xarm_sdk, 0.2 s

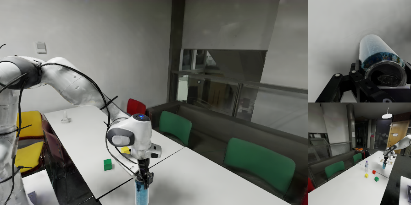R 463 -302 155, 2 1 -100, -2 100 1, 66. Camera 94 -772 751, 64 70 -31, 74 -67 3
arm.set_servo_cartesian([462.7, -301.9, 154.7, 179.3, 1.0, -178.8])
arm.set_gripper_position(637)

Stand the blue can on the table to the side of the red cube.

arm.set_servo_cartesian([459.4, -303.8, 186.5, 179.6, 0.1, -179.5])
arm.set_gripper_position(634)
